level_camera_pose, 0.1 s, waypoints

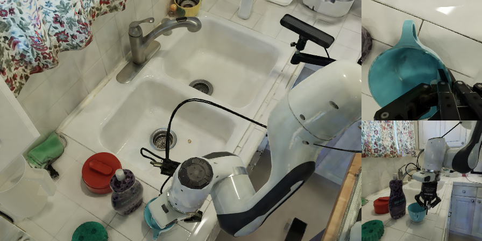R -14 964 300, -13 99 4, 97 13 -21, 5. Camera 1007, 0 83 55, 100 0 0
R496741325487599504597513479005

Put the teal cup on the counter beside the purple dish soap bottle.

R497741325487599504597513479004
